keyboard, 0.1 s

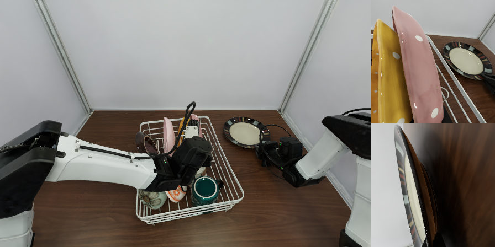R 322 562 522, -22 39 89, 8 92 -38, 4. L 54 436 410, 33 34 88, 94 -24 -26, 16. Camera 582, 0 63 77, 100 0 0

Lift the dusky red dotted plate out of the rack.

R> x4 L> r1 x16
